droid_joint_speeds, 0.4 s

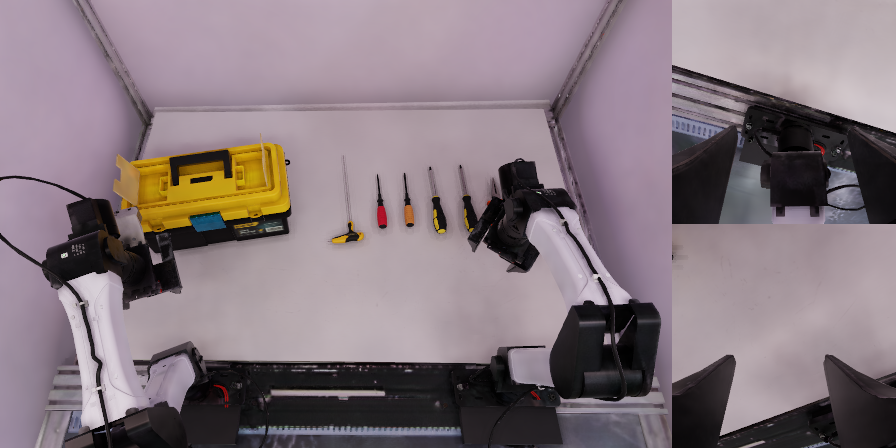R joints 2 76 56 -56 7 36, 242 -299 119, 26 -12 -96, -56 -83 -5, 73. L joints 22 53 62 -80 1 4, 131 360 196, 32 10 -94, 31 -95 0, 88. Camera -172 -7 975, 50 3 -87, 1 -100 -3

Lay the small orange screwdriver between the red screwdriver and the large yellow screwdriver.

[-1.06, -0.49, -0.12, -0.40, -0.10, -0.41, 0.03, 0.00, 0.00, 0.00, 0.00, 0.00, 0.00, 0.00]
